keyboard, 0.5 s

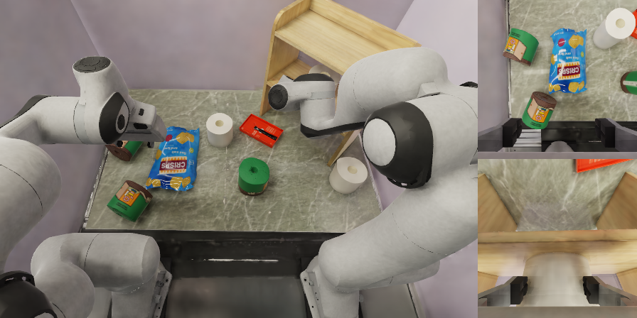R 284 694 685, 57 57 59, -71 -2 71, 60. L -288 636 426, -2 100 -1, 100 2 -2, 78. Camera 952, 2 86 51, 100 -3 0

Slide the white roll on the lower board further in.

R> d21 f1 w20 x1
